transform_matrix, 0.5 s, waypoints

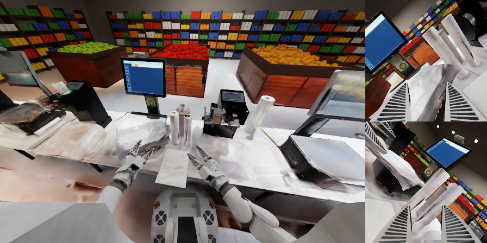R 282 -41 206, 86 49 -13, 44 -59 68, 64. L 297 237 233, 96 -16 -24, -28 -72 -63, 76. Base. Camera -98 26 775, 75 -1 -66, 0 -100 1
right matrix: -0.262 0.437 0.860 0.282 0.642 -0.587 0.494 -0.041 0.721 0.682 -0.127 0.206; gripper: 0.064
left matrix: 0.071 -0.281 0.957 0.297 -0.669 -0.725 -0.163 0.237 0.740 -0.629 -0.240 0.233; gripper: 0.076
base: 0.000 0.000 0.000

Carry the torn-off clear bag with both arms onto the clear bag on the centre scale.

right matrix: -0.474 0.366 0.801 0.212 0.760 -0.290 0.582 -0.036 0.445 0.884 -0.140 0.150; gripper: 0.059
left matrix: -0.023 -0.266 0.964 0.228 -0.891 -0.432 -0.140 0.216 0.454 -0.862 -0.227 0.177; gripper: 0.065
base: 0.000 0.000 0.001
